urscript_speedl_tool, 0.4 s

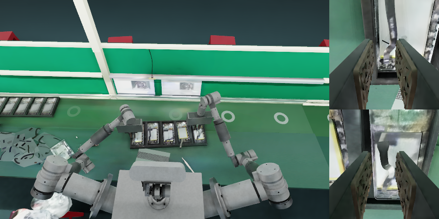R 199 1144 624, -1 100 1, 100 1 8, 20. L -216 1150 572, 0 100 -3, 100 0 3, 18. Camera 1217, -1 83 56, 100 1 0

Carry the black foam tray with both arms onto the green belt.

speedl(in_tool([0.003, 0.124, 0.010, 0.00, 0.00, 0.03]), a=5) # right
rq_move(192) # right
speedl(in_tool([0.026, -0.037, -0.004, 0.01, 0.04, -0.02]), a=5) # left
rq_move(200) # left
